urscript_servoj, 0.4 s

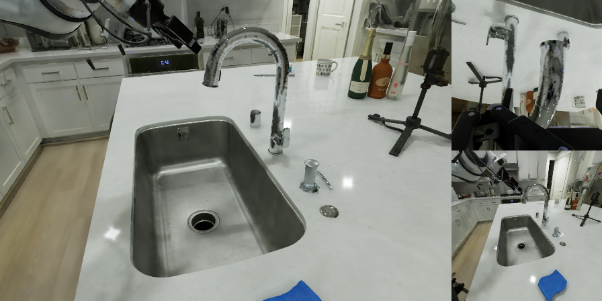R joints 0 11 1 -92 -27 144 37, 780 -32 353, 67 -26 -70, 36 93 0, 89. Camera 249 -515 474, 70 50 -51, 57 -82 -2
servoj([0.0045, 0.1964, 0.0089, -1.5972, -0.4776, 2.5086, 0.6440])
rq_move(0)

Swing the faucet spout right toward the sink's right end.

servoj([-0.0289, 0.3961, 0.0134, -1.3407, -0.4108, 2.4671, 0.5482])
